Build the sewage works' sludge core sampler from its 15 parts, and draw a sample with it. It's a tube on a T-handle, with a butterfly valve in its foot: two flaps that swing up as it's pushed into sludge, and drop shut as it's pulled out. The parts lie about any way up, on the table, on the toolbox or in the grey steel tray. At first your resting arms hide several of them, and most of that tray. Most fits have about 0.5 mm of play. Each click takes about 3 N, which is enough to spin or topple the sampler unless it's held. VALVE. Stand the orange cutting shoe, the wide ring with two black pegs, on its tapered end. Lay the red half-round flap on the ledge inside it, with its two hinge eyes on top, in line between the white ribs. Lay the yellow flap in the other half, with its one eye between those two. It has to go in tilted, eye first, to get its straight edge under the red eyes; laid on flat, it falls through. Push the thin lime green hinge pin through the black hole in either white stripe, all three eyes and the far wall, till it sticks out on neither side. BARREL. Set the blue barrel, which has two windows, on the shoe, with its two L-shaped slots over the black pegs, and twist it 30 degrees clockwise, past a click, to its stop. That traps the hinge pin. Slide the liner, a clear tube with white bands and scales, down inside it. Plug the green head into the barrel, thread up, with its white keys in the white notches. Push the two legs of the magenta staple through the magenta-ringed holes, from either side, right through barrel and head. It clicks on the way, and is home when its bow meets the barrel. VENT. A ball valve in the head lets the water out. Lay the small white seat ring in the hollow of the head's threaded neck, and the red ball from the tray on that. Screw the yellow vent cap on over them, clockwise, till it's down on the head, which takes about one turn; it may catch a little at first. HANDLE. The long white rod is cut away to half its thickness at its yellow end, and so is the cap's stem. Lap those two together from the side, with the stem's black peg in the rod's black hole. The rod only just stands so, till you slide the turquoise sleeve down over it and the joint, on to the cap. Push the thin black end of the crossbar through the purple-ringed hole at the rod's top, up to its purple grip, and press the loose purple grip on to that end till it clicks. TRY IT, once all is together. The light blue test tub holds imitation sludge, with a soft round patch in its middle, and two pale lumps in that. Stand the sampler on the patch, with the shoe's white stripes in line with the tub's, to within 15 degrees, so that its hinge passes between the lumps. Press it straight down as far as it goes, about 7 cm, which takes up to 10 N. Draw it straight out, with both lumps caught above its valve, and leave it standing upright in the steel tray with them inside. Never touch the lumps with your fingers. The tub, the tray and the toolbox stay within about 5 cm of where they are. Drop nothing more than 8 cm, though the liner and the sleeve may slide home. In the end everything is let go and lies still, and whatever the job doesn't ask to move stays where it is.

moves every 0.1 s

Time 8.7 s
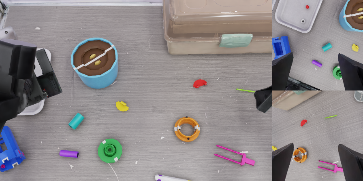C564 R575663320500554584589539476090 L431653325471573561591501542091

R498506503496492490500
R495512506492484480500
R490517511488475472491
R486514516487469468491
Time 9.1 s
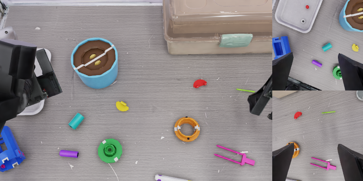C564 R573670322496563577596523486085 L431653325471573561591501542091

R486509519489467467488
R486506519490466467494
R486506519491465467491
R487508519490464468494
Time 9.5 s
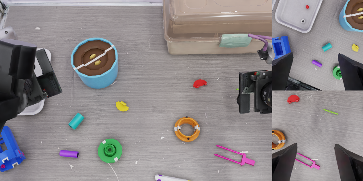C564 R567675327491576564598496519074 L431653325471573561591501542091

R487509518490463468490
R488509518490463469494
R486509518490462470491
R486509518489462470494
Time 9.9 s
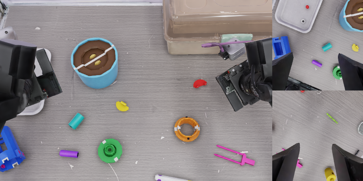C564 R563681333492586550581476553064 L431653325471573561591501542091

R486510517489461471490
R486510517488461472494
R487511516487460472491
R487510516486460473494
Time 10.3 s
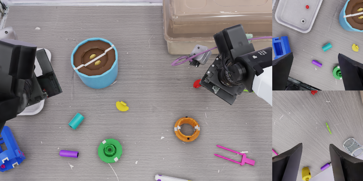C564 R558686339498593536549470582054 L431653325471573561591501542091

R486511515485459474490
R487511513484459474494
R487511513482458475491
R487511512481458475494
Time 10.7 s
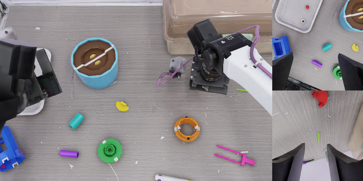C564 R553692346508597522508477597044 L431653325471573561591501542091

R485512514481459477490
R484513515482460478494
R486519513485469483493
R490524510489478487500
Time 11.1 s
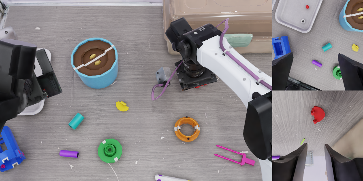C564 R547698354517598512474492596035 L431653325471573561591501542091

R497517502492487491500
R500506499495492493500
R500496499498495496500
R499492499499496497500
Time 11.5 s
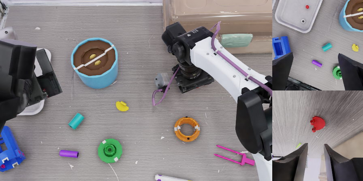C564 R547703355520598509467498594034 L431653325471573561591501542091

R499493498499497497500
R500493497499497497500
R500495497499497497500
R500497497498498498500
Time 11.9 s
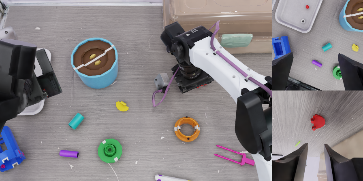C564 R546702354522597509465499594034 L431653325471573561591501542091

R500498498
hold
hold
R501503499
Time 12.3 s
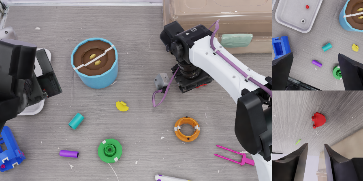C564 R546700354522597509464500593034 L431653325471573561591501542091

R501503499
R501503499
R500503500
R500502500
R500502500
hold
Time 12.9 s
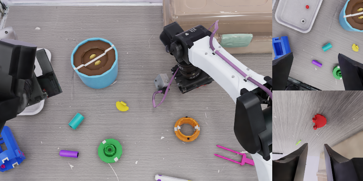C564 R546701354522597508464500593034 L431653325471573561591501542091

hold
hold
R500507502502500501492
R499514504502500501492
R501520503502500501488
